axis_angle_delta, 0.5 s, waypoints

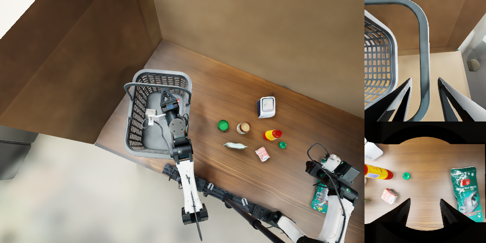R 329 -297 190, 41 -2 -91, -6 -100 0, 62. L 301 497 436, 71 70 -7, 10 0 100, 50. Camera 92 328 1199, 17 7 -98, 41 -91 0

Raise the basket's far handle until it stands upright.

right position: 0.0 0.0 0.0; gripper: 6.2
left position: 2.5 2.2 -0.4; rotation: -0.77 -0.57 -0.30 2.4; gripper: 5.0
